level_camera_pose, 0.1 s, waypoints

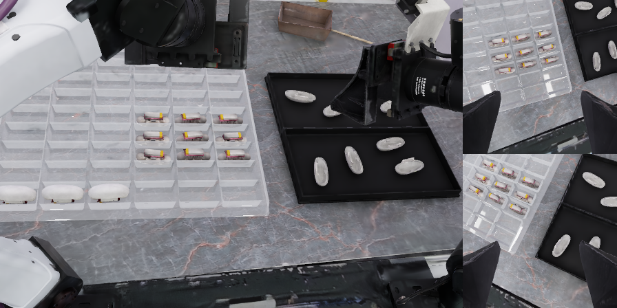R 261 475 523, -53 50 68, 83 13 54, 87. L 20 410 492, 22 60 77, 97 -20 -12, 87. Camera 713, 12 77 63, 99 -16 0
R565619381447550568583513554087 L505603373522560577597480488087

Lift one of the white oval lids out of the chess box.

R565625382446562557574503567087
